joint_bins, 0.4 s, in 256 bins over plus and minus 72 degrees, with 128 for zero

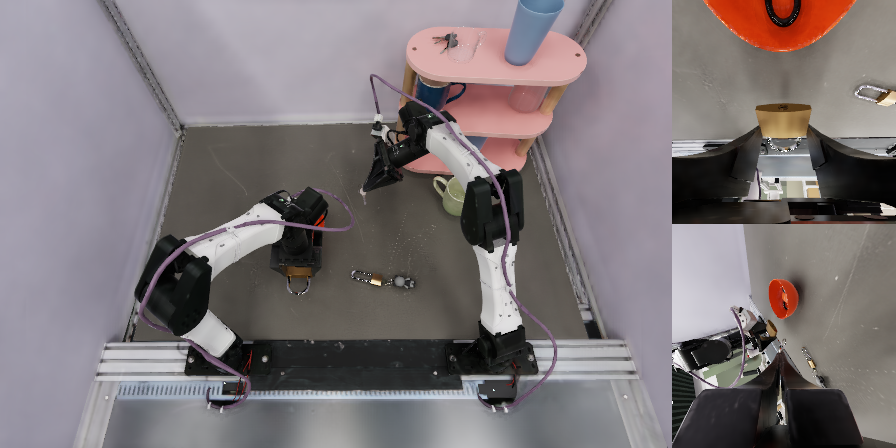R joints 18 130 117 -61 -55 13, 392 -29 158, -11 83 -55, 16 -53 -83, 1. L joints -38 91 62 -56 -4 -36, 201 140 77, 10 0 -100, -2 -100 -1, 66. Camera -162 18 949, 49 3 -87, 0 -100 -4

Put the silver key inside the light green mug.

123 128 138 111 142 106 0 128 133 120 141 128 128 72
